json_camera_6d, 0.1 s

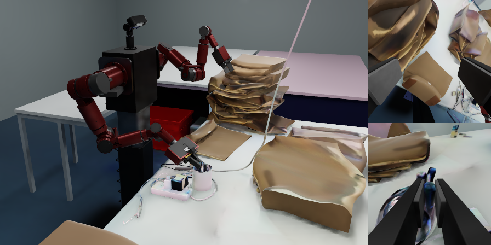R 68 192 1613, 74 59 -31, -59 35 -73, 12. L 278 -326 2197, 51 85 10, 19 1 -98, 78. Camera 866, 0 -94 -34
{"right": {"position": [0.068, 0.192, 1.613], "rotation": [0.326, -0.726, -0.605, -0.586, 0.347, -0.732], "gripper": 0.012}, "left": {"position": [0.278, -0.326, 2.197], "rotation": [0.840, -0.521, 0.155, 0.185, 0.006, -0.983], "gripper": 0.078}}

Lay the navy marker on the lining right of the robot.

{"right": {"position": [0.068, 0.183, 1.609], "rotation": [0.326, -0.726, -0.605, -0.586, 0.347, -0.732], "gripper": 0.000}, "left": {"position": [0.278, -0.326, 2.197], "rotation": [0.840, -0.521, 0.155, 0.185, 0.006, -0.983], "gripper": 0.078}}
